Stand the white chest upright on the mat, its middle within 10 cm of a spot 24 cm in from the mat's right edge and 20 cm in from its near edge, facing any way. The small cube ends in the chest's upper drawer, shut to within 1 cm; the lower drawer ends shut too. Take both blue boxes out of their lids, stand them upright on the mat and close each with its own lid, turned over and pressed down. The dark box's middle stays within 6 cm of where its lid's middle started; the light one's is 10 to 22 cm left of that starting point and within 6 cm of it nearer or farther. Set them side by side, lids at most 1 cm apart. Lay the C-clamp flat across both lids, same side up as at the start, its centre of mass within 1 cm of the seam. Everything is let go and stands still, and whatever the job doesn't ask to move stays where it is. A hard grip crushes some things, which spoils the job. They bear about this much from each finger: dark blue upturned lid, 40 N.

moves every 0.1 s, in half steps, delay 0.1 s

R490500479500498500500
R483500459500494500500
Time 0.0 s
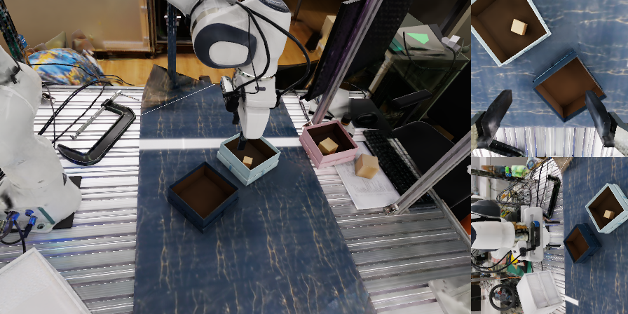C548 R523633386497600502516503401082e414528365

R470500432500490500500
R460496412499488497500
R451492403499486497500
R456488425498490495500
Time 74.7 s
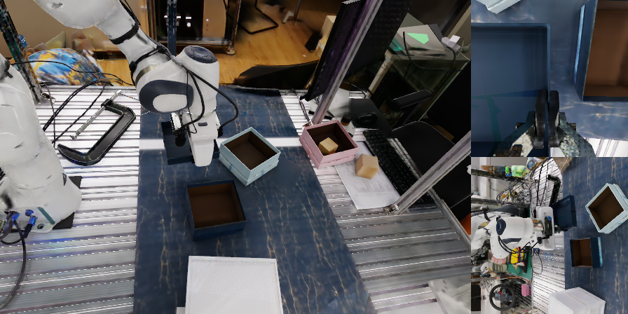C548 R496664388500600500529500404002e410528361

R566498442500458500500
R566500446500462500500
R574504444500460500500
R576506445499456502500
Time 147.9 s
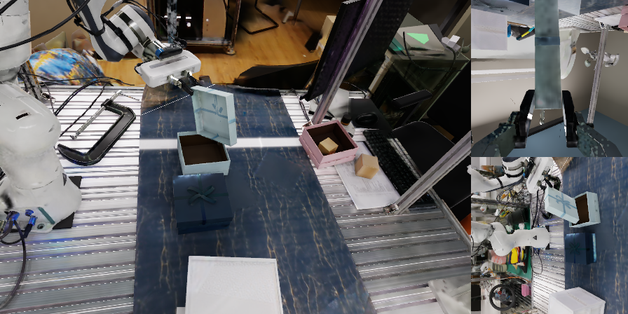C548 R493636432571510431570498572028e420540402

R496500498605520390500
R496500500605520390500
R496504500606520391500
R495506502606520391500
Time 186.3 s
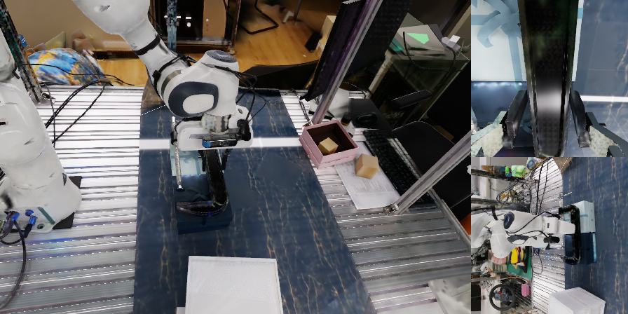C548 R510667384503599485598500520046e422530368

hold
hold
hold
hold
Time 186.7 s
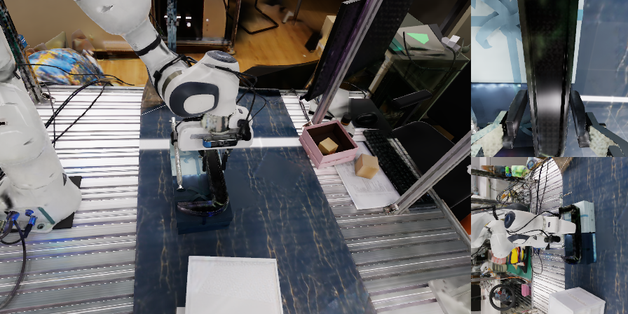C548 R511668385503599484598500520046e423531369

hold
R499500497
R500504496
R501510494
R499516493
R499522493
R498528495
R496526495
R495524497
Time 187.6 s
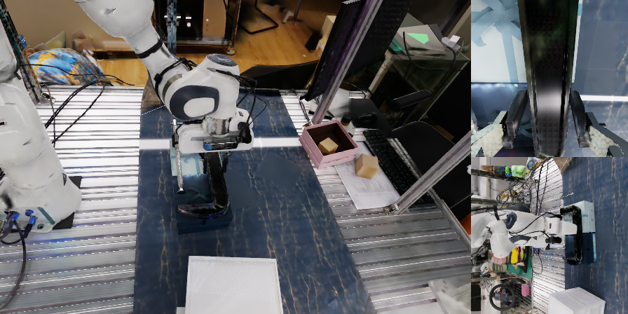C548 R511669384503599484598500520046e424531369

R495518497
R495518497
R495518497500498500530
R495518497500498500530
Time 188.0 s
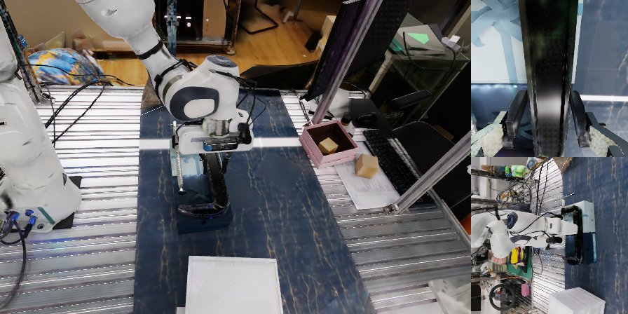C548 R511670384503599484598500520048e425531370

R492518498500500500524
R485522494498500504506
R485522494
R485520494
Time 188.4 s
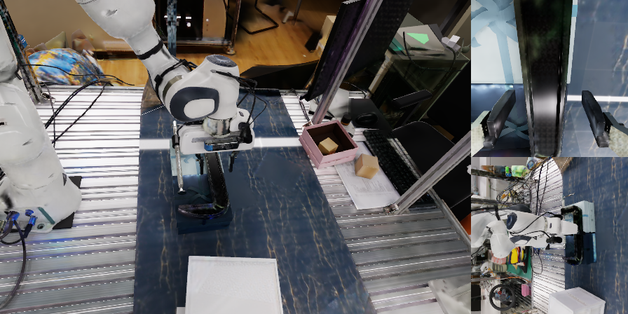C548 R512670384505599485598498521074e425531370

R488516496
R495484497
R496452498
R494408481
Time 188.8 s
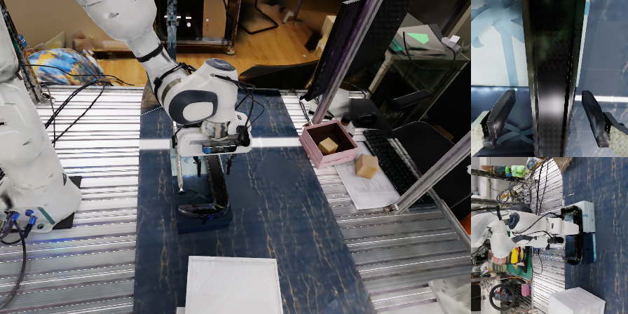C548 R511672384503599484598500521074e425531370

R487370464
R478350430
R466348401
R468388418
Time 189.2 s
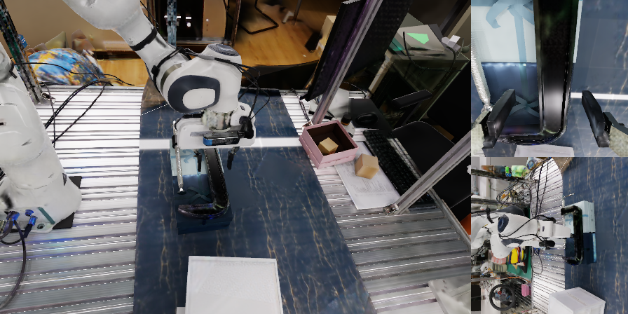C548 R510659378502599483598501520074e416529363

R463416429
R462438442
R470460462
R478472477
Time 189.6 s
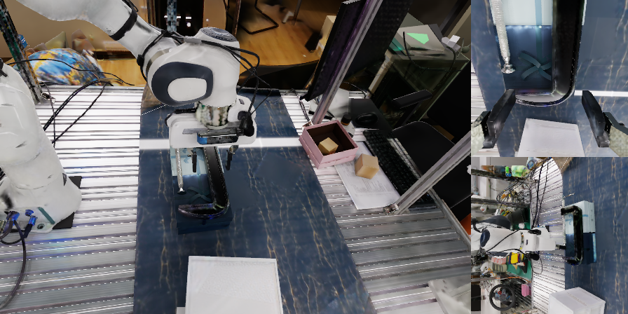C548 R507646367503599485598500520074e403528353

R483482489
R486486493
R488486492
R490484493
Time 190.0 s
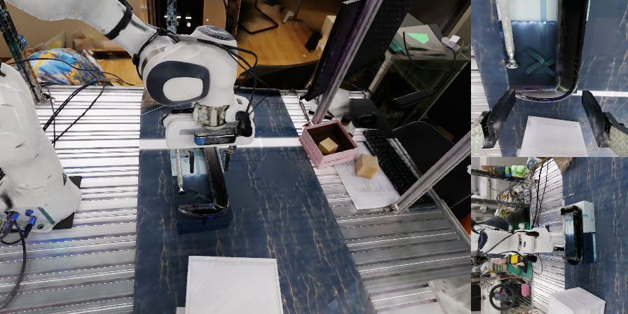C548 R506645366503599485598500520074e401528351

R491484495
R493488496
R494492499
hold
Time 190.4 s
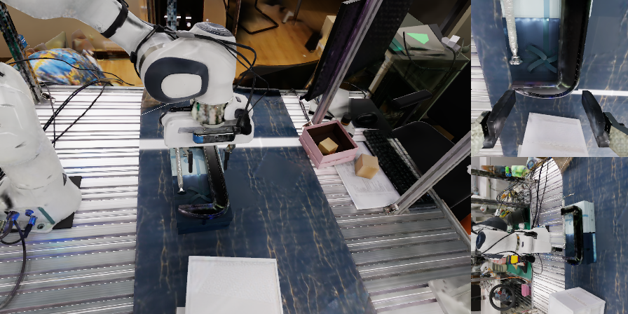C548 R505643365503599484598500521074e399528350

hold
hold
R503504499
R504502500
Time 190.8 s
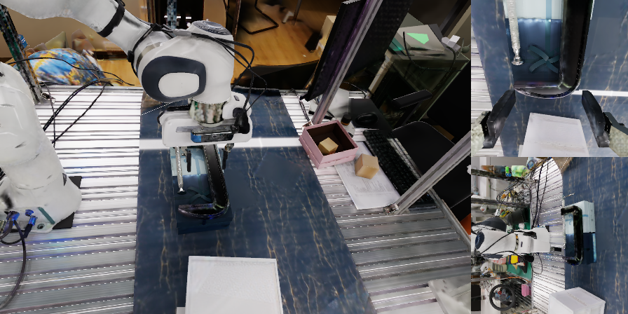C548 R504643365503599484598500521074e398528349

R504502500
R504502500
R504502500
R504502500
R504502500
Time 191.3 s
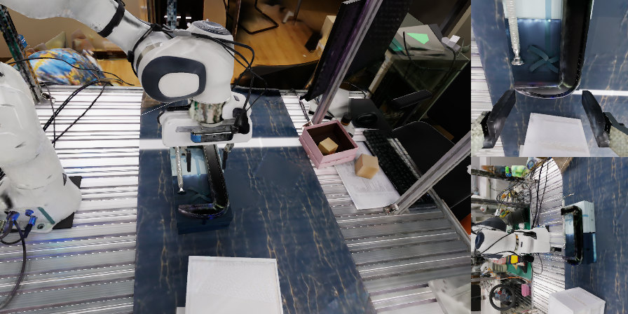C548 R504643365503599484598500521074e398528349

R504502500
R504502500
R504502500
R504502500
R504502500
R504502500
R504500500
R504500500
R504498500
R504498500
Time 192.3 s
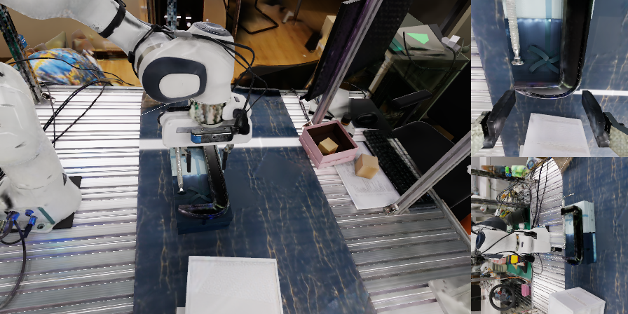C548 R504644365503599484598500521074e398528350

hold
hold
hold
hold
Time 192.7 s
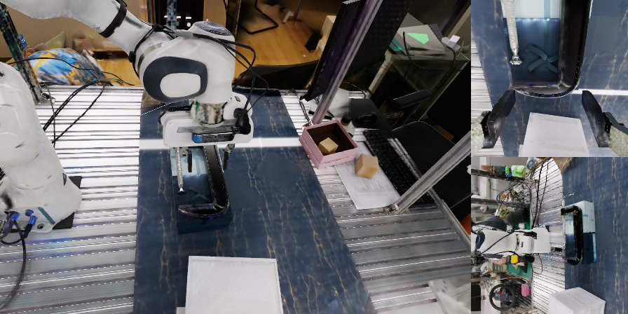C548 R505643365503599484598500521074e398528350

hold
hold
hold
hold
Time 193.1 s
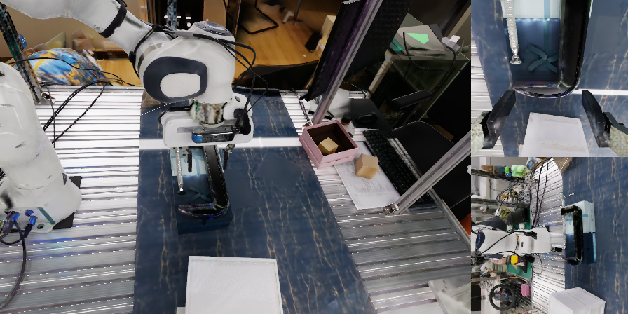C548 R505643365503599484598500521074e398528350

hold
hold
hold
hold
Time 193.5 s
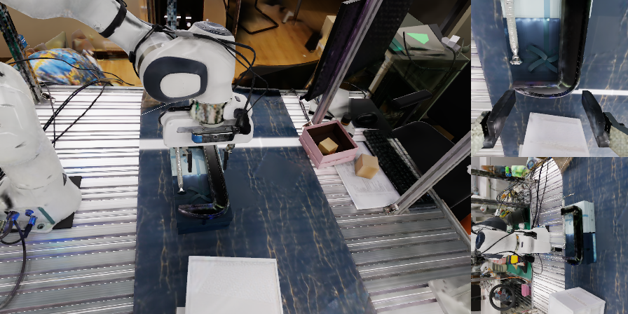C548 R505643365503599484598500521074e398528350

hold
hold
hold
hold
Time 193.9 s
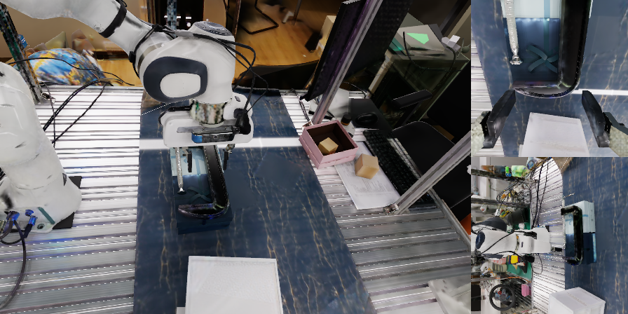C548 R505643365503599484598500521074e398528350

done
